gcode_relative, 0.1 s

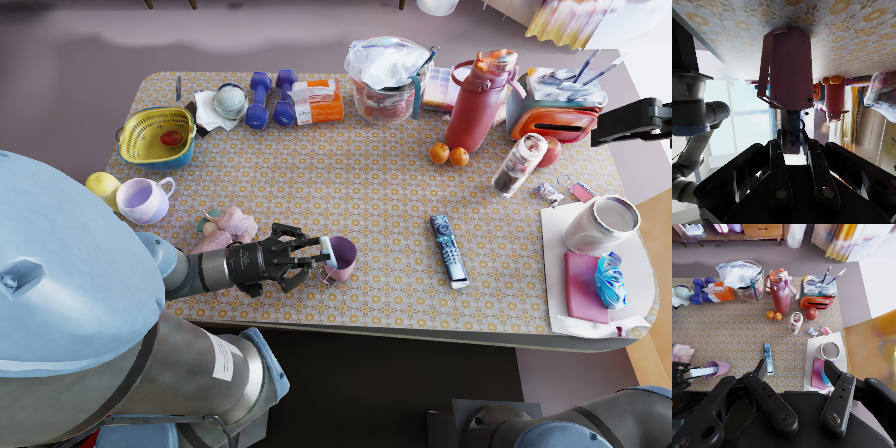R 374 -334 412, 44 1 -90, 0 -100 -1, 88. L 324 58 146, 26 -96 -4, 97 26 1, 30. Camera 78 5 757, 44 4 -90, 5 -100 -3

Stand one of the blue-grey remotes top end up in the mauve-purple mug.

T2 G91 G1 X-0.2 Y-0.3 Z-0.8 A0.0 B0.0 C0.0 S0.0
